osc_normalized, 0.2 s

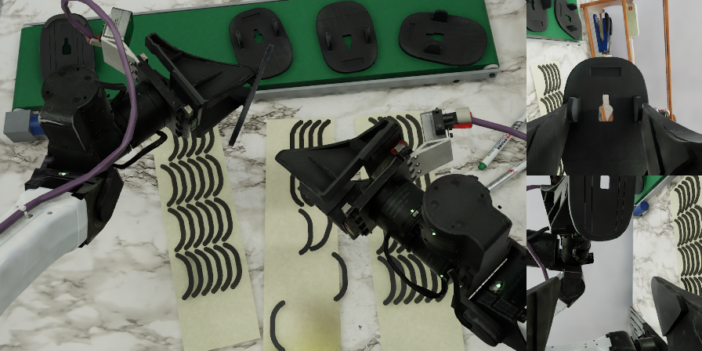R 272 24 211, 70 70 -14, 1 -21 -98, 87. L 386 110 206, 68 -72 -13, -9 -26 96, 65. Camera 4 0 852, 38 10 -92, 4 -99 -9

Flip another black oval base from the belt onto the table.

[0.006, 0.027, 0.031, 0.048, -0.008, -0.015, -0.99, -0.042, -0.041, 0.020, -0.108, 0.043, 0.018, -0.16]
